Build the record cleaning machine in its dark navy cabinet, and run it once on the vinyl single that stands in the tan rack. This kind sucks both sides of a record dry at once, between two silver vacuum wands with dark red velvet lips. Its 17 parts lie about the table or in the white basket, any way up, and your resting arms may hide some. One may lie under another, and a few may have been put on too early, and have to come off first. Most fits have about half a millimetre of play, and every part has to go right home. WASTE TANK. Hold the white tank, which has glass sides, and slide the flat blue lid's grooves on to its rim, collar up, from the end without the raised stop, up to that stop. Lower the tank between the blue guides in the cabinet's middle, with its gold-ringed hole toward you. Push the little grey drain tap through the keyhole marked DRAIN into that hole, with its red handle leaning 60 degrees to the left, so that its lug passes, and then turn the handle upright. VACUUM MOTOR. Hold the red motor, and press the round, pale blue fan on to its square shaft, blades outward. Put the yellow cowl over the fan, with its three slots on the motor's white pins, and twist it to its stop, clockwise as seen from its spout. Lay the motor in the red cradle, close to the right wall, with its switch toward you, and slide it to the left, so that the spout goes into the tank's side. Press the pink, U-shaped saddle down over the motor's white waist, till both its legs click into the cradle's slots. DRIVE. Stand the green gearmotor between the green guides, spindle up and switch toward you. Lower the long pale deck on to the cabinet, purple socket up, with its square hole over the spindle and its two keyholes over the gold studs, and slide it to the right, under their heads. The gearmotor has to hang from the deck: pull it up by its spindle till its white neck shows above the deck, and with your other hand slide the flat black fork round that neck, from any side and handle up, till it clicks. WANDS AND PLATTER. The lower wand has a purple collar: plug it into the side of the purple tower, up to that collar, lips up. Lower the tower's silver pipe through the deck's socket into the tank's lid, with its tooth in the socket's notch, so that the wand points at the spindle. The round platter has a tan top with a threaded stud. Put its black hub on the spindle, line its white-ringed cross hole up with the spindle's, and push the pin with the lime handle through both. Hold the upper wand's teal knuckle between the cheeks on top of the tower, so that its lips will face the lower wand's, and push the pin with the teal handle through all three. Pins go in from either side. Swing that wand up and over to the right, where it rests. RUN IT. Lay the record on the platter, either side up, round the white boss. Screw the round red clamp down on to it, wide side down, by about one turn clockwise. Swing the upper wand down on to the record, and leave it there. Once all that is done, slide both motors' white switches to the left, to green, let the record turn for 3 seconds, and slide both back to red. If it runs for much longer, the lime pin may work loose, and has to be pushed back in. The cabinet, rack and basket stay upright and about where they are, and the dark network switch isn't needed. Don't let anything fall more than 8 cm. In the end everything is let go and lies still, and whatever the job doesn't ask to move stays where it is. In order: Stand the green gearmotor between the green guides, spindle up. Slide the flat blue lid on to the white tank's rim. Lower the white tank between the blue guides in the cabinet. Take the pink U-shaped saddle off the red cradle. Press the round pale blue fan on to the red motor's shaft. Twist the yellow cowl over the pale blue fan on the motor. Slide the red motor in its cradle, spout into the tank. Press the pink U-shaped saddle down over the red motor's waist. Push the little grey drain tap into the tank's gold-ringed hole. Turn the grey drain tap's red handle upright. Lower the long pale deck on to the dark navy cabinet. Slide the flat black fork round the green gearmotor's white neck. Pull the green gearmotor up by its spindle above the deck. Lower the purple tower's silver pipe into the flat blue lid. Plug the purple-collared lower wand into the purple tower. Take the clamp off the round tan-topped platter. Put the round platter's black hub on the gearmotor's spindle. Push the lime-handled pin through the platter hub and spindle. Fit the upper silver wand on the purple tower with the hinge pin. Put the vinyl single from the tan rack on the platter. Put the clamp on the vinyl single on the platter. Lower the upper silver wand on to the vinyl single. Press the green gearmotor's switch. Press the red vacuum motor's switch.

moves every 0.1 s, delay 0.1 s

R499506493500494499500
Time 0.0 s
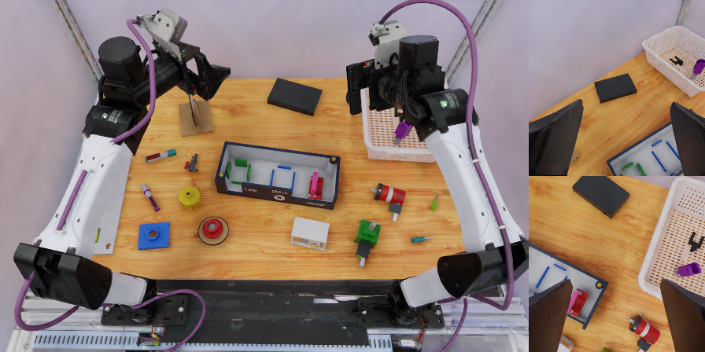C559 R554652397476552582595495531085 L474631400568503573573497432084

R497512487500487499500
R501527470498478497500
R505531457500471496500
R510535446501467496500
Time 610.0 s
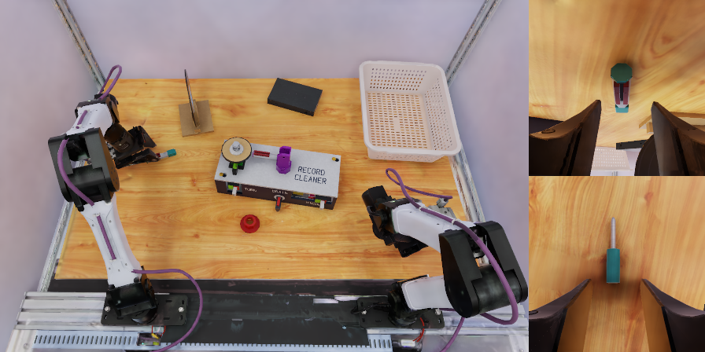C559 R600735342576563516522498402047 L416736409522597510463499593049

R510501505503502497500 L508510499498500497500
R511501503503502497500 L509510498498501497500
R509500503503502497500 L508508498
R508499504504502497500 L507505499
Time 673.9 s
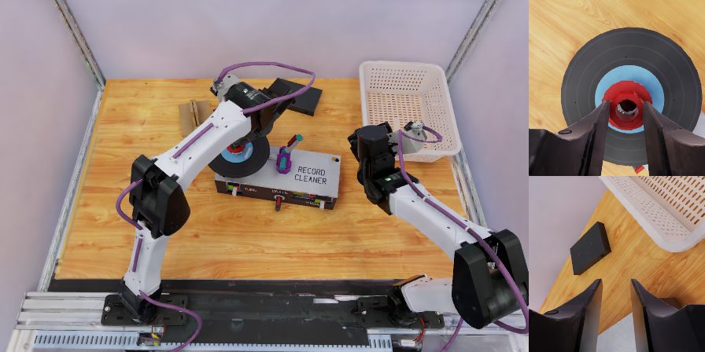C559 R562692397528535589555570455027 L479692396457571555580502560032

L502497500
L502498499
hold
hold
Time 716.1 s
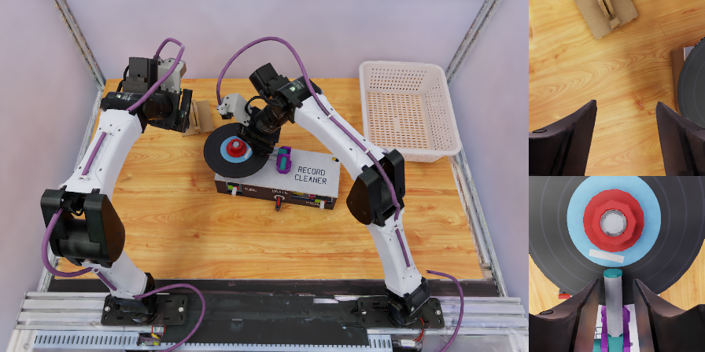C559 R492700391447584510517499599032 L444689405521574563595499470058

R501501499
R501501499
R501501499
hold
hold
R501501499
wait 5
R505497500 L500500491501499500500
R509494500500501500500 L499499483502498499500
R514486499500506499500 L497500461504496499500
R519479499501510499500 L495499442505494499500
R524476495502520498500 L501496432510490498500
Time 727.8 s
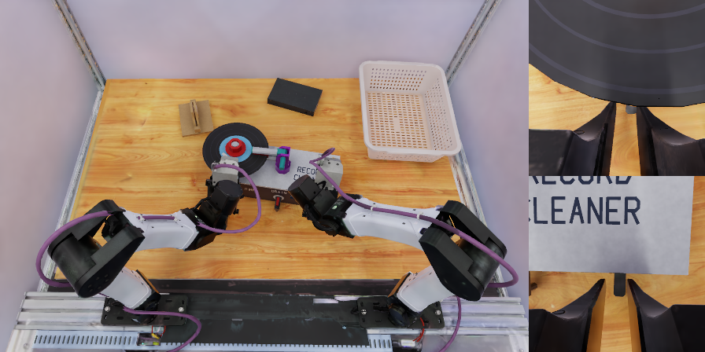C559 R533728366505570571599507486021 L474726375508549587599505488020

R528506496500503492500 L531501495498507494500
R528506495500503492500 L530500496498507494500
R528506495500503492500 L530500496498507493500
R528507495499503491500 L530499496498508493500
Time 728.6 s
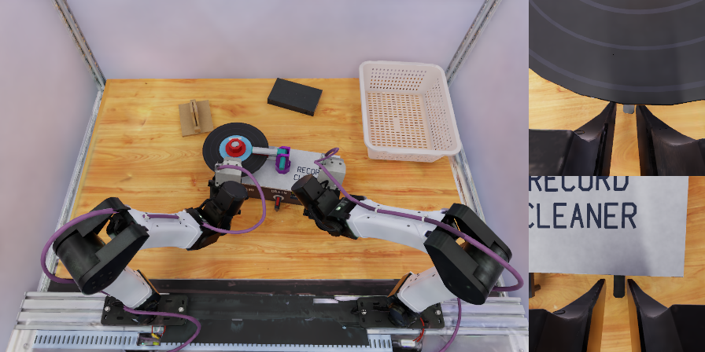C559 R534727366504569572599509486021 L475727375506549587599507489020

R524509493497502490500 L522498497498507493500
R518508494497502491500 L517498498498506493500
R514507494498502493500 L516498498499505494500
R514507494497502493500 L514498498499505495500
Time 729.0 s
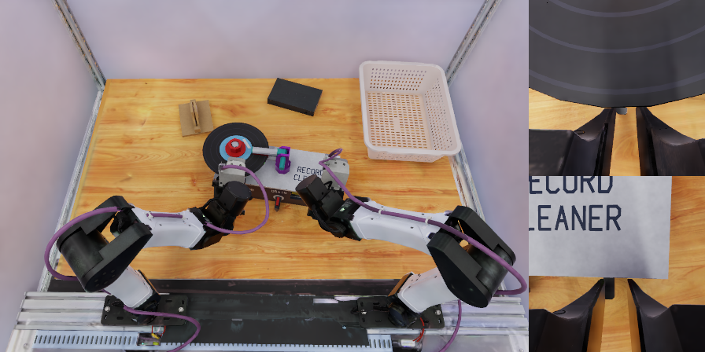C559 R536727366505569573599508486021 L478727375508550586599505487020

R513506494497501494500 L510498499500504496500
R509505495497501495500 L506498500500502498500
R506505496498500497500 L506498500500502498500
R503504496 L506498500500502498500
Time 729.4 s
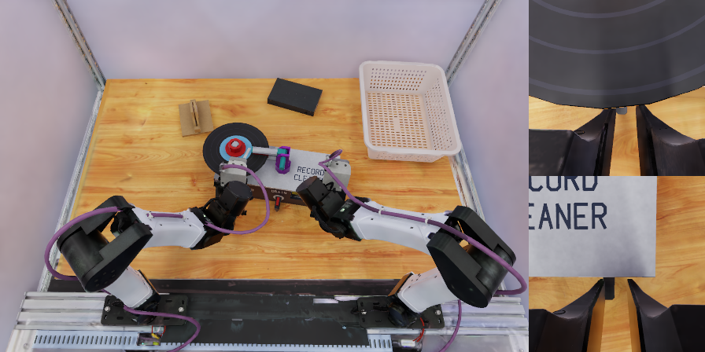C559 R539728366509568572599503484021 L480727375511550586599503485020

R503504496 L506498500500502498500
R503504496 L506498500500502498500
R503504497 L505498500
R503504497 L505498500
R503503497 L505498500
R502503497499500499511 L504498500500502498511
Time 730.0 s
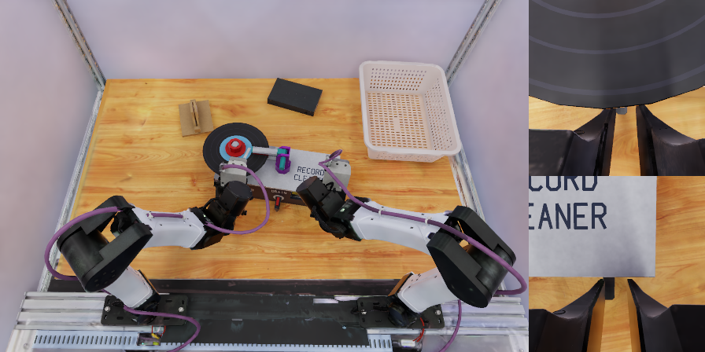C559 R539728366509568572599503484021 L480727375511550586599503485020

R501502497499501499511 L503498500500503498511
R501502497498501499519 L498499500500502499519
R498500498498502500511 L491501501500500501511
R495496495499502501508 L486499496500499501508
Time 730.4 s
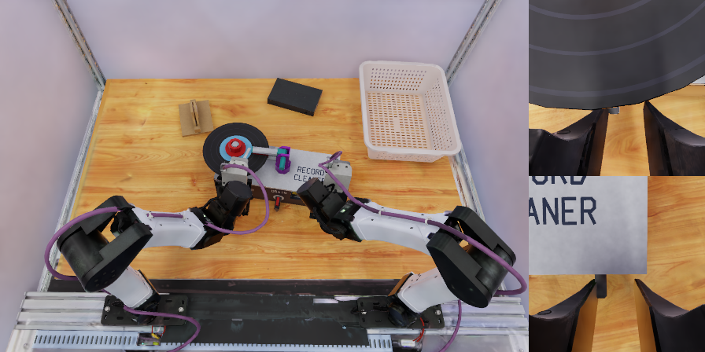C559 R541729364512569571599499484038 L482727374516551585598500482037

R491491494 L480497493500497503500
R491488493 L478496489500497504500
R491488494 L478498490500496505500
R487482494501500504500 L478497487501496505500
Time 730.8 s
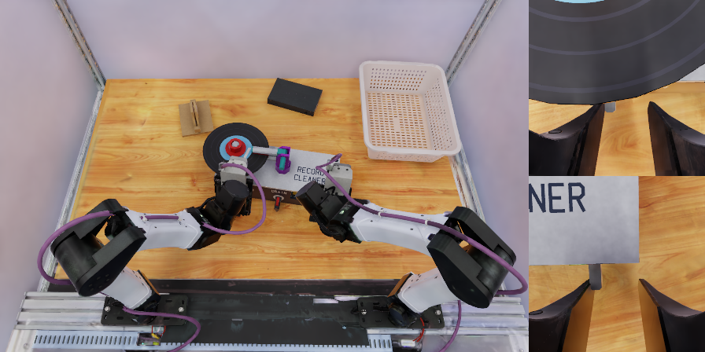C559 R542729362514570570598498482042 L482725373520550584598497479042

R483477495502499505500 L478497484501496505500
R483478496502499505500 L479499485501496505500
R477477506506500510500 L478502488500495506500
R472477513508501513500 L471513494498492510500
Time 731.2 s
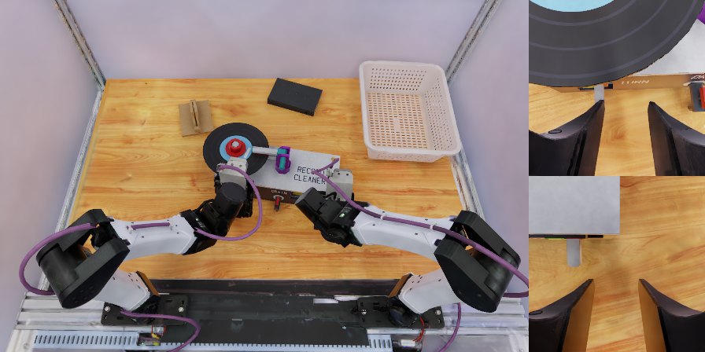C559 R545729356519573566598489484042 L485720370526547584596491475042

R470477516508501514500 L467519495497491512500
R469478516508500514500 L467519496498491512500
R468478516508500515500 L467518496498491512500
R471480515508500514500 L469516497499492511500
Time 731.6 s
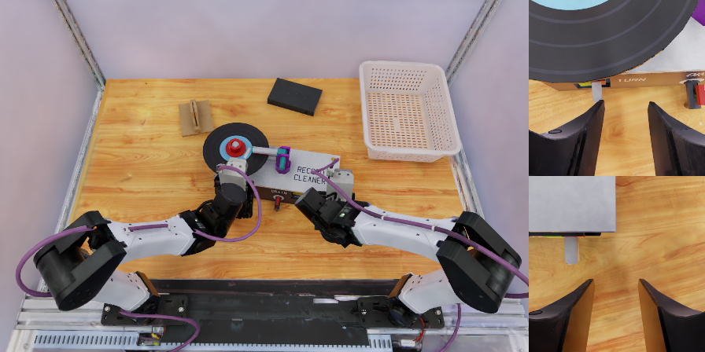C559 R545728357519572566598489483042 L485721369526548584596492475042

R477486512506500511500 L474509500500492509500
R485492508504500508500 L482502503502493506500
R490497505502500505500 L488497505503495504500
R495500501 L493497505503496502500
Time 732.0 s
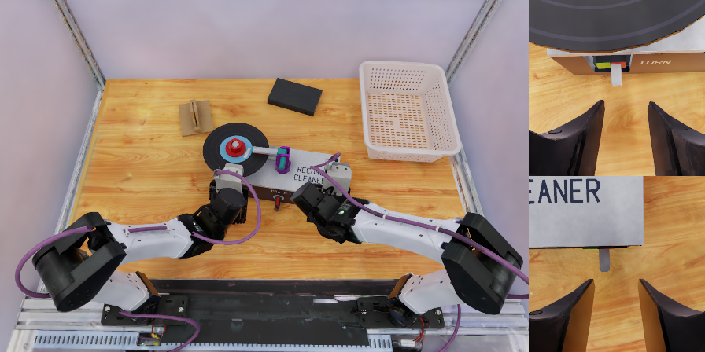C559 R539724360513569571598499482042 L479724367519552583598498479042

R497501500 L496497504
R499502498 L498498502
R500502498
R501502498
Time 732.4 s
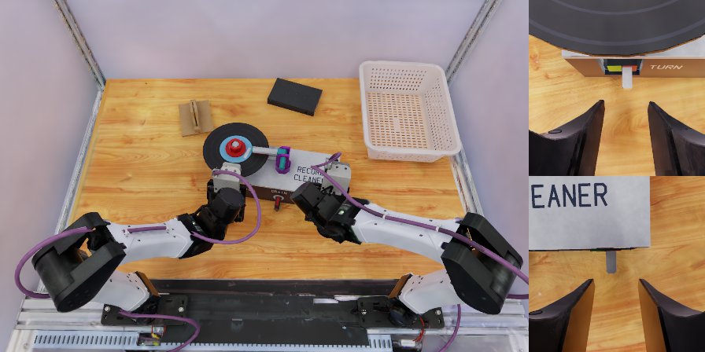C559 R538723360512569571598502482042 L478724368515550585598500482042

R501502499 L502499500
R501502499 L502500500
R502502499 L502499500
R502501499 L502499500
R502501499 L503499500
R502501499 L503499500
R502501499 L502499500
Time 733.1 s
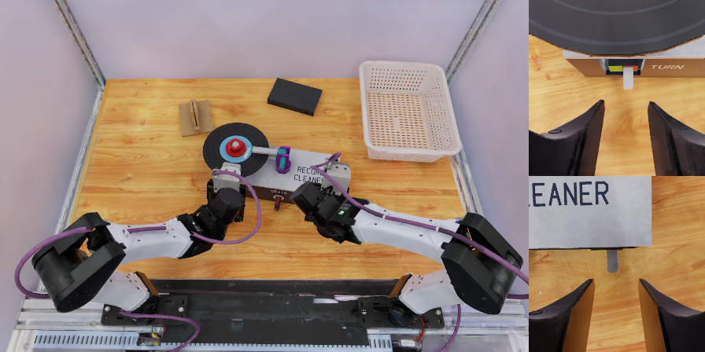C559 R538723360511569571598502482042 L477724368515550585598501482042

R502501499 L502500500
R502501499
R501501499
R501501499
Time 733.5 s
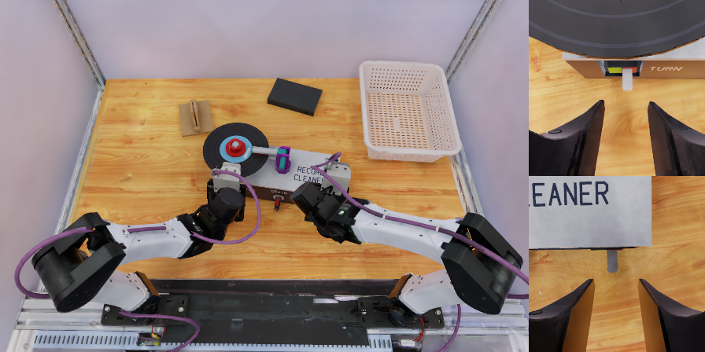C559 R538723360511569571598502482042 L478723369515550585598500482042

R501501499
R501501499 L500503497496500496500
R501501499 L499505495492500493500
R501501499 L495505494487497486500
L490505492483495480500
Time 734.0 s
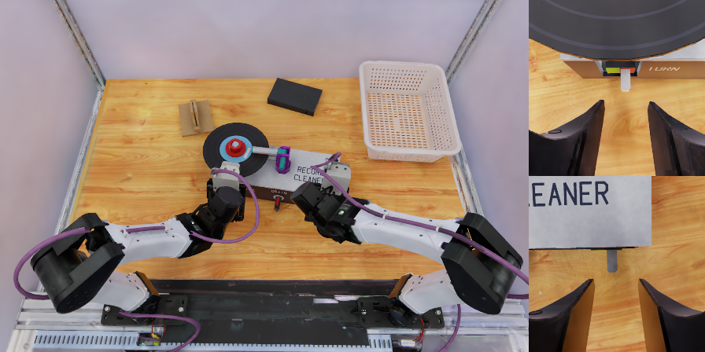C559 R538723360511569571598502482042 L478723369517551584598497482042

L487503491480493475500
L486503490479492472500
L487503488477492469500
L488504487476492467500
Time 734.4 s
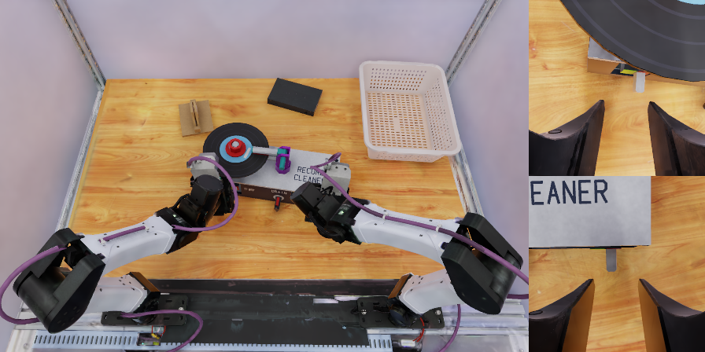C559 R538724360512570571598502482042 L472721370523556580596472492042

L488502487476492464500
L489499487476491461500
L487497488477491457500
L487493489477491455500
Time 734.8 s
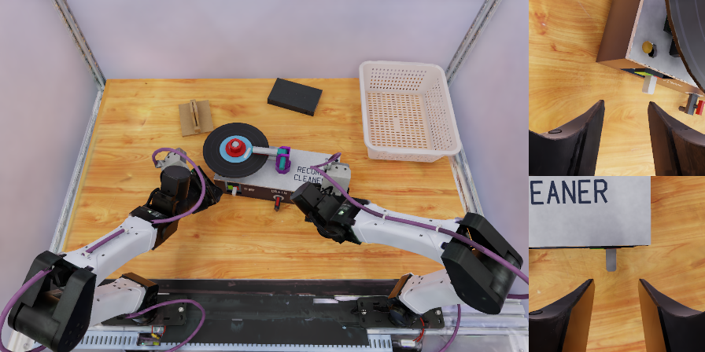C559 R538724360512570571598501482042 L464719370531559574581443512042

L485493490479490455500
L485492492481491456500
L489496493486492465500
L491498495490494474500
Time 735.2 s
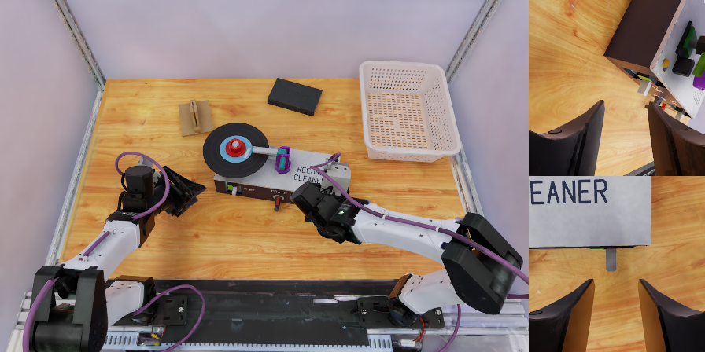C559 R538724360512570571598501482042 L454719370541557571550421535042

L500498496494498484500
L505497497496501489500
L506497498497502493500
L505499498498502495500
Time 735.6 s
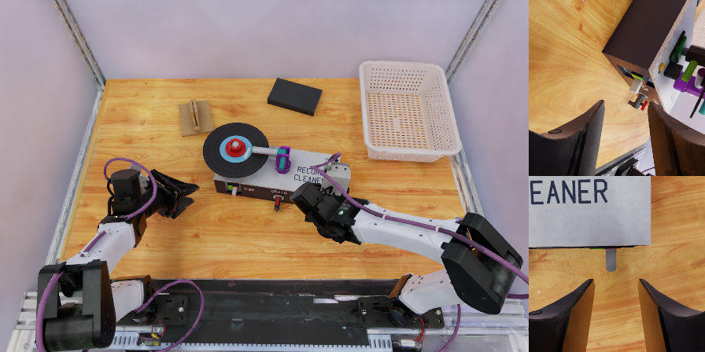C559 R538724360512570571598501483042 L452719369546554570536416541042

L504500498498501496500
L503500499498501496500
L503500499498501497500
L502501499
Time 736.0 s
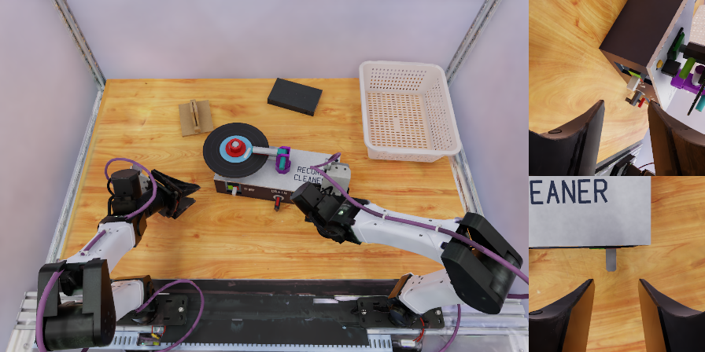C559 R538724360512570571598501483042 L453718369548554570534416542042

hold
hold
hold
hold
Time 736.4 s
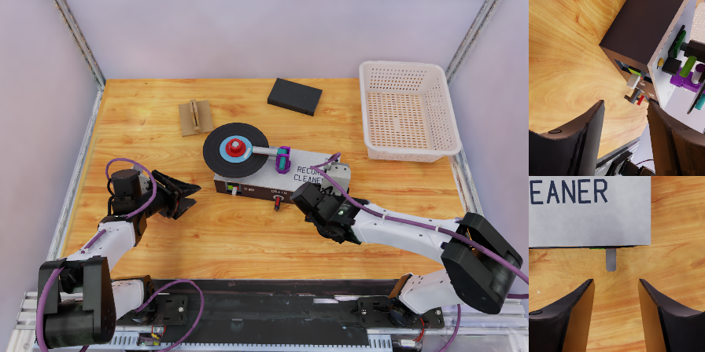C559 R538724360512570571598501483042 L453719369549554568533416543042

hold
hold
hold
hold
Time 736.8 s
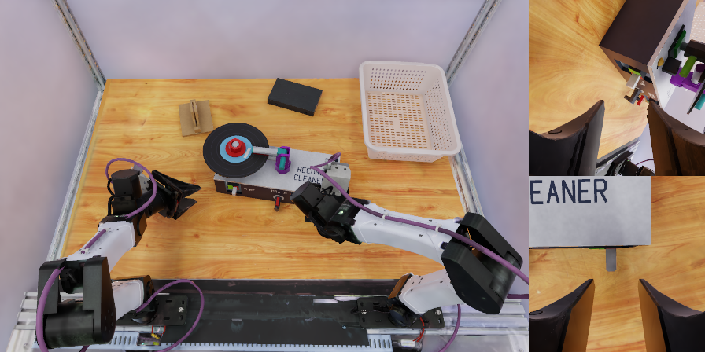C559 R538724360512570571598501483042 L453719369549554568533416543042

hold
hold
hold
hold
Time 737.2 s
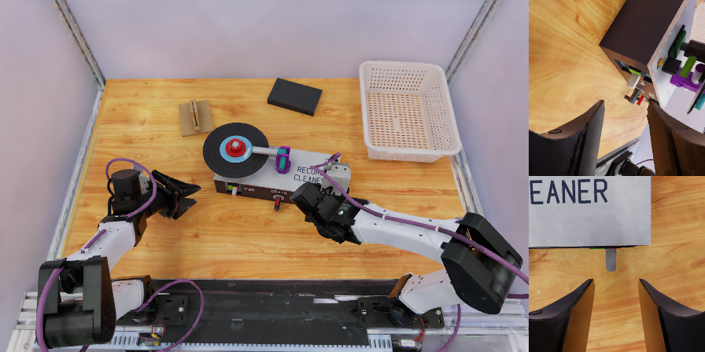C559 R538724360512570571598501483042 L453719369549554568533416543042

hold
hold
hold
hold
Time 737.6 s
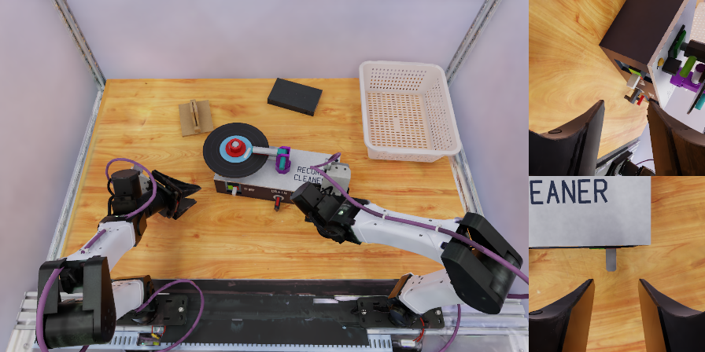C559 R538724360512570571598501483042 L453719369549554568533416543042

done
